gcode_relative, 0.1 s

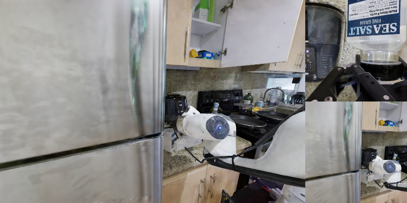R 446 308 219, 92 -6 -38, 6 100 -2, 56. Camera -61 617 484, 91 -37 -21, -38 -93 0

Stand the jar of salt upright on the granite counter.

G91 G1 X-0.3 Y0.6 Z-12.1 A0.0 B0.0 C0.0 S16.0
